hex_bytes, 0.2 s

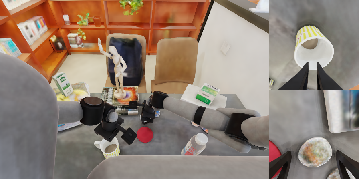R 62 658 412, -21 98 3, 13 0 99, 70. L -98 540 236, -9 98 -16, -50 -18 -85, 13. Base. Camera 675, 0 72 69, 100 -1 0

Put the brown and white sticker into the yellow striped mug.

7FB80182B7F58047FC3877EB7F87EF8067ED7FDDCB800800800
